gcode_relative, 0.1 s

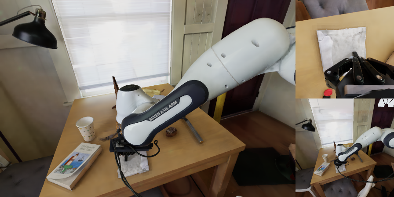R 771 116 19, 14 9 -99, 81 56 16, 0. Camera 469 435 536, 42 -78 -47, -89 -45 -6

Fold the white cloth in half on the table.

G91 G1 X-0.2 Y-0.5 Z0.0 A0.2 B-0.1 C-0.2 S0.3
